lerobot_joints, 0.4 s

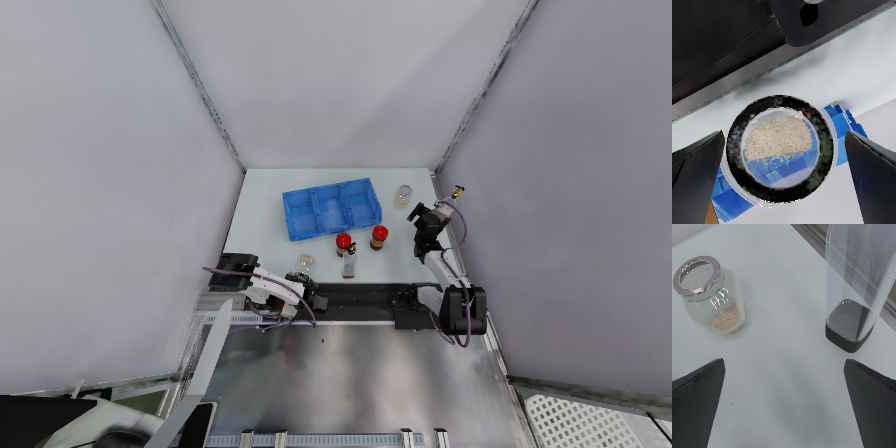R joints 0 59 25 17 26 17, 333 -368 169, 86 -43 -25, -48 -86 -16, 88. L joints -100 82 33 -64 -27 93, 89 179 49, 50 26 -82, 20 89 40, 87. Camera -196 20 977, 52 1 -86, 1 -100 0
{"right_j1.pos": -0.2, "right_j2.pos": 58.7, "right_j3.pos": 25.1, "right_j4.pos": 16.9, "right_j5.pos": 26.4, "right_j6.pos": 17.5, "right_grip.pos": 100, "left_j1.pos": -99.8, "left_j2.pos": 81.6, "left_j3.pos": 33.3, "left_j4.pos": -64.0, "left_j5.pos": -26.8, "left_j6.pos": 93.5, "left_grip.pos": 99}

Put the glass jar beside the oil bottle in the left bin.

{"right_j1.pos": -0.2, "right_j2.pos": 58.7, "right_j3.pos": 25.1, "right_j4.pos": 16.9, "right_j5.pos": 26.4, "right_j6.pos": 17.5, "right_grip.pos": 100, "left_j1.pos": -99.7, "left_j2.pos": 81.6, "left_j3.pos": 33.3, "left_j4.pos": -63.9, "left_j5.pos": -26.9, "left_j6.pos": 93.8, "left_grip.pos": 53}
